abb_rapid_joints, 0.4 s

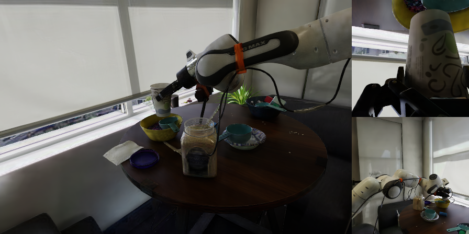R joints -7 43 20 -72 13 165 -30, 915 121 163, 76 30 -57, -37 93 0, 81. Camera 297 622 389, 68 -63 -38, -70 -71 -8
MoveAbsJ [-7.3,43.0,20.4,-71.6,12.6,165.2,-30.2], vmax, fine, tool0;
g_MoveTo 81.0;

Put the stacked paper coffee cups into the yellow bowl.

MoveAbsJ [-7.7,49.9,26.5,-62.3,12.7,161.7,-37.8], vmax, fine, tool0;
g_MoveTo 81.3;
